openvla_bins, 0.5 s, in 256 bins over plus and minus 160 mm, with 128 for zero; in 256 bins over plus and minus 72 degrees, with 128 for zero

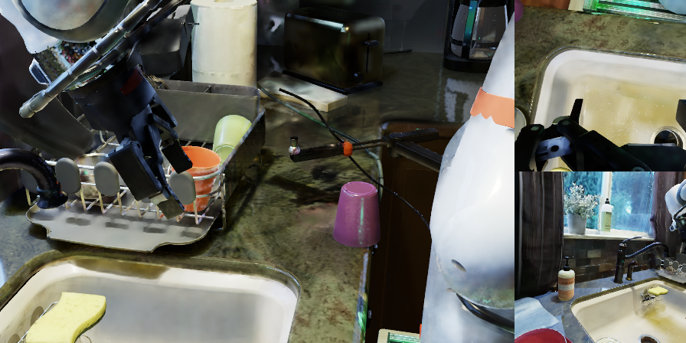R -85 23 793, 47 76 46, -2 52 -85, 88. Camera 545, 0 -92 -40

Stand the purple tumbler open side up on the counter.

164 137 168 134 108 98 255
